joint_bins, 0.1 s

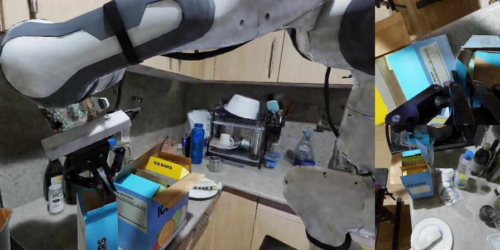R joints 94 17 -66 -105 1 96 42, 458 243 247, -13 -35 -93, 27 89 -37, 10. Camera 90 469 478, 57 -81 -17, -81 -58 7

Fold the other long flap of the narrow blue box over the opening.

130 128 126 128 129 129 127 36
